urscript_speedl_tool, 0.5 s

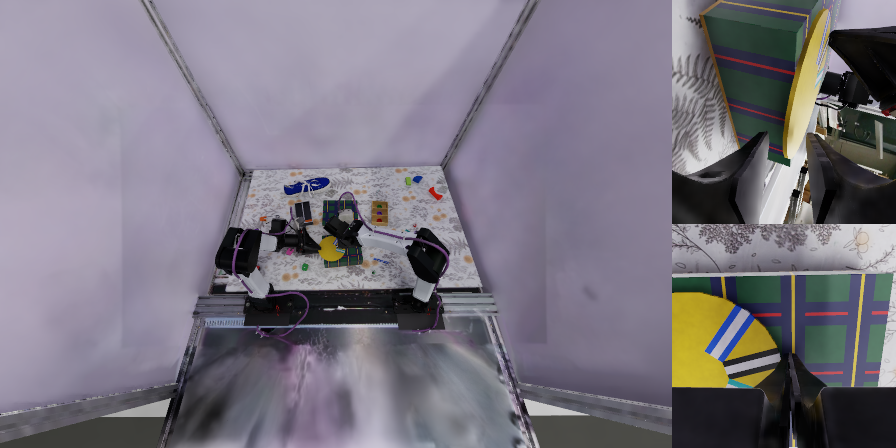R 26 884 421, -3 85 53, 99 -3 10, 0. L -100 897 398, 94 32 12, 31 -95 5, 26. Camera 958, -2 86 50, 100 2 0

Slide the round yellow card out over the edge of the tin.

speedl(in_tool([0.000, 0.000, 0.000, 0.00, 0.00, 0.00]), a=5) # right
rq_move(254) # right
speedl(in_tool([0.002, 0.002, -0.001, -0.01, 0.00, 0.00]), a=5) # left
rq_move(176) # left
